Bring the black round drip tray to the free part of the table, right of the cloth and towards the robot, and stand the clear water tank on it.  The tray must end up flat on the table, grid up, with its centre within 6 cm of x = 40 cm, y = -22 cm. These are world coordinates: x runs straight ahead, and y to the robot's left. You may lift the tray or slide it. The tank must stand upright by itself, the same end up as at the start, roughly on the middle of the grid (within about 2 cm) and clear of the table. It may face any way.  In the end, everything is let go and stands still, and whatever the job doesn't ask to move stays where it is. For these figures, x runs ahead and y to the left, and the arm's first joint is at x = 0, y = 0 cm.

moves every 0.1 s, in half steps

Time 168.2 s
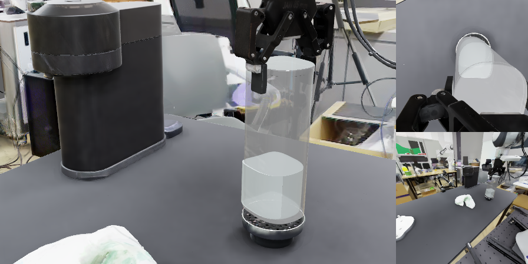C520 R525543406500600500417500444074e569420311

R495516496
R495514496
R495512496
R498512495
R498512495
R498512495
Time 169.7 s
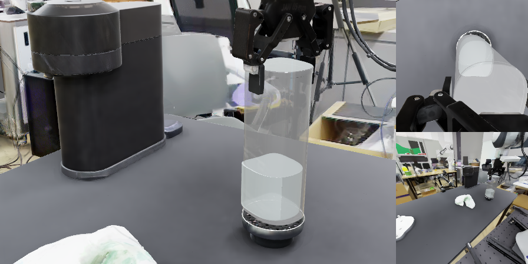C520 R525544407500600502417501444081e569420311

R501500498500500500506
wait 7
R503474499
R503450499
R503422499
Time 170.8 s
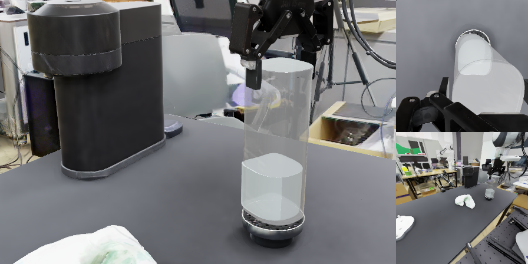C520 R524542406499600502417500444083e570420310

R505400498
R507388498
R509384499
R511416500
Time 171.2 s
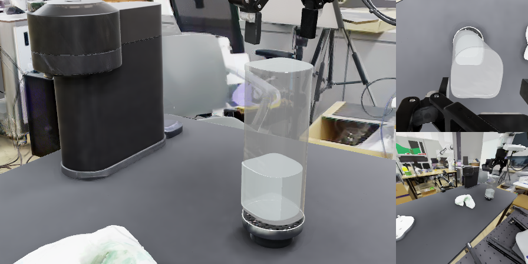C520 R523527406497600502417498444083e575420304

R513450500498500493500
R514478503498500493500
R514494503496500492500
R511496504496500492500
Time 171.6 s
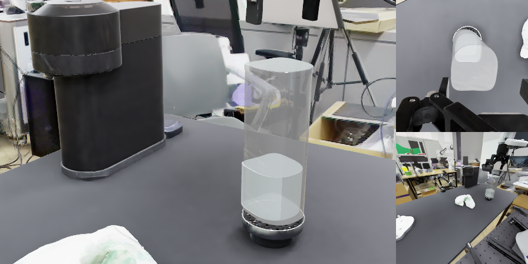C520 R524523405496600502417498444083e577420302

R511496504496500492500
R508496507498500493500
R505496508
R502500507
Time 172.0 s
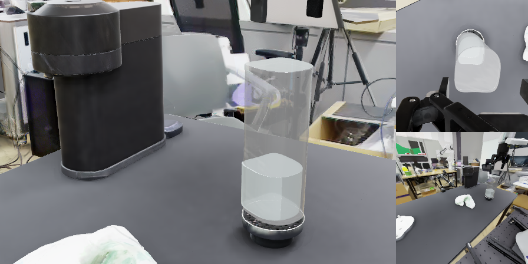C520 R525522406499600501417500444083e576420302

R501502504
hold
hold
hold
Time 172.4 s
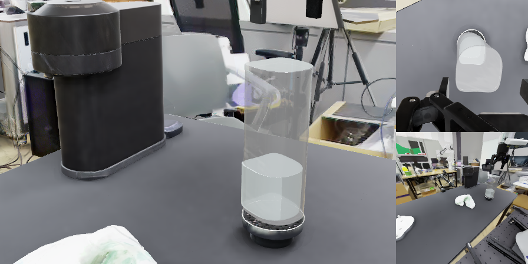C520 R525523406500600501417501444083e575420303

hold
hold
hold
hold
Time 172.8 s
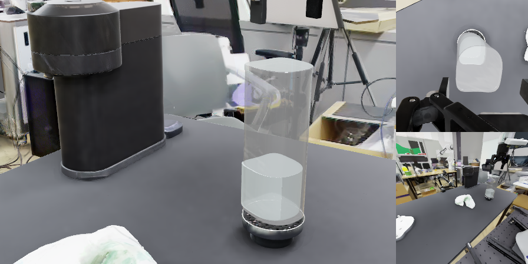C520 R525523406500600501417501444083e575420303

hold
hold
hold
hold
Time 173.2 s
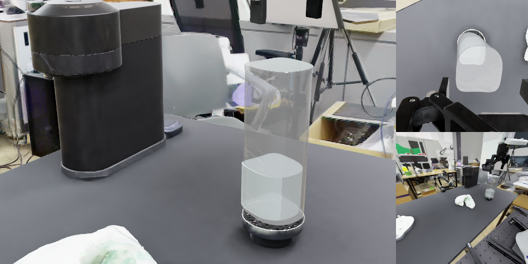C520 R525523406500600501417501444083e575420303

hold
hold
hold
hold
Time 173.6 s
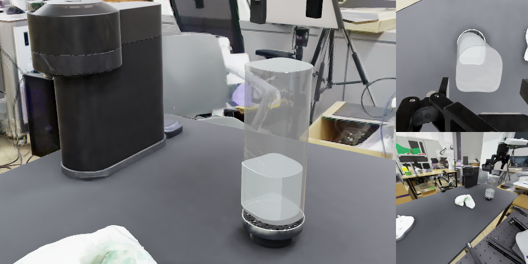C520 R525523406500600501417501444083e575420303

done
